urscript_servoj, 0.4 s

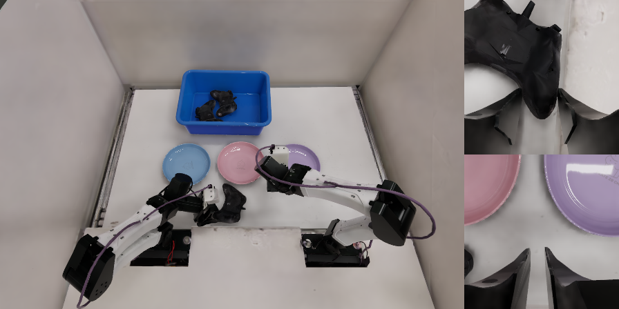R joints 56 79 49 -36 28 45, 205 -98 80, 58 3 -82, 6 -100 1, 16. L joints -30 44 8 -12 49 26, 91 115 37, 1 -88 -48, -97 -12 21, 45. Camera -175 39 967, 49 2 -87, 3 -100 -1
servoj([0.9746, 1.3863, 0.8630, -0.6267, 0.4830, 0.7878]) # right
rq_move(212) # right
servoj([-0.5287, 0.7718, 0.1426, -0.2049, 0.8519, 0.4556]) # left
rq_move(134) # left

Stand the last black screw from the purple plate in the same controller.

servoj([0.6764, 1.5906, 1.1167, -1.0246, 0.3310, 1.2686]) # right
rq_move(195) # right
rq_move(142) # left
